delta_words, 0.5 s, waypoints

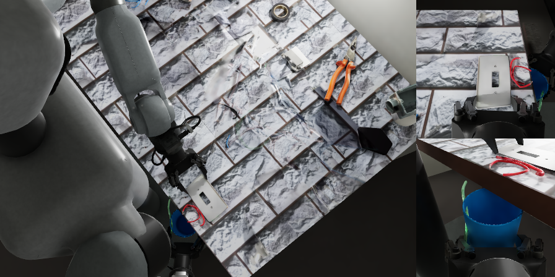R -67 1265 48, 2 58 81, 100 0 -3, 79. L -33 1138 147, 37 81 -47, -79 0 -61, 65. Camera 1149, 0 97 24, 100 0 0

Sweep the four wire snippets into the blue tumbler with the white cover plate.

R right 0 tipaway 0 close 40 L left 27 near 24 cw 6 close 41
